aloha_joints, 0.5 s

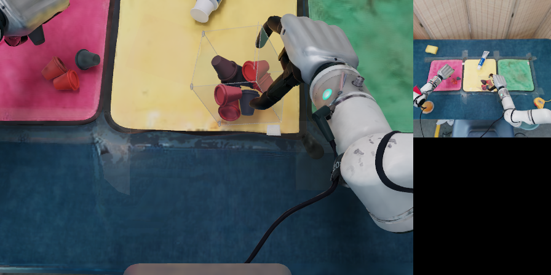R joints 58 -92 22 -105 -11 72 -41, 432 -68 111, 8 68 -73, 99 -11 0, 82, tips -13 81 140, -19 147 150, -26 80 94, -40 82 78, -56 82 70. L joints -48 -81 -16 -64 83 26 29, 529 244 75, 9 8 -99, 72 -69 1, 28, tips 12 96 122, 31 120 144, 28 79 83, 42 83 73, 66 79 80. Camera -7 1 851, 43 0 -90, 0 -100 0
[-0.846, -1.420, -0.287, -1.120, 1.452, 0.454, 0.506, 0.28, 0.012, 0.096, 0.122, 0.031, 0.120, 0.144, 0.028, 0.079, 0.083, 0.042, 0.083, 0.073, 0.066, 0.079, 0.080, 1.018, -1.603, 0.376, -1.840, -0.184, 1.249, -0.716, 0.80, -0.013, 0.081, 0.140, -0.019, 0.147, 0.150, -0.026, 0.080, 0.094, -0.040, 0.082, 0.078, -0.056, 0.082, 0.070]

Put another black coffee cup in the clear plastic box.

[-1.063, -1.186, -0.273, -1.677, 0.476, 0.636, 1.025, 0.00, 0.012, 0.096, 0.122, 0.031, 0.120, 0.144, 0.028, 0.079, 0.083, 0.042, 0.083, 0.073, 0.066, 0.079, 0.080, 1.018, -1.603, 0.376, -1.840, -0.184, 1.249, -0.716, 0.68, -0.013, 0.080, 0.141, -0.019, 0.147, 0.150, -0.026, 0.080, 0.094, -0.040, 0.082, 0.078, -0.056, 0.082, 0.070]
